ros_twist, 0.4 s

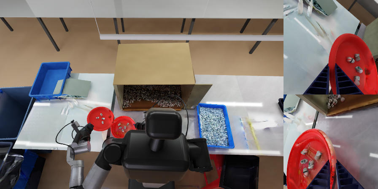R 297 142 76, 48 66 -59, 25 -74 -62, 13. L 246 482 188, 81 16 -57, 46 -77 44, 13. Camera -194 44 1327, 53 4 -85, 4 -100 -2

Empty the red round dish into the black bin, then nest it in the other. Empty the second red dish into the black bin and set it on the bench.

right_twist: {linear: {x: 0.000, y: 0.000, z: 0.000}, angular: {x: 0.00, y: 0.00, z: 0.00}}
right_gripper: {position: 0.000}
left_twist: {linear: {x: 0.039, y: -0.108, z: 0.060}, angular: {x: -0.05, y: -0.14, z: -0.13}}
left_gripper: {position: 0.000}
